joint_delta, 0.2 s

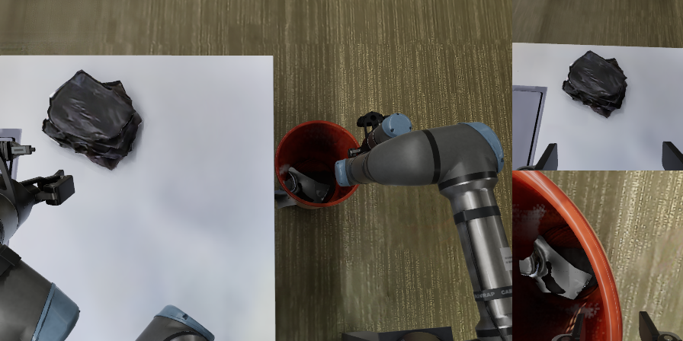R joints -85 -181 -78 -12 99 -1, 610 -346 -484, -1 16 -99, 9 -98 -16, 49. L joints -44 -53 -109 -85 69 42, 378 366 435, 51 1 -86, -2 -100 -2, 88. Camera 150 40 1248, 25 -2 -97, -8 -100 0

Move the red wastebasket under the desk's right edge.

R500500500500500500460
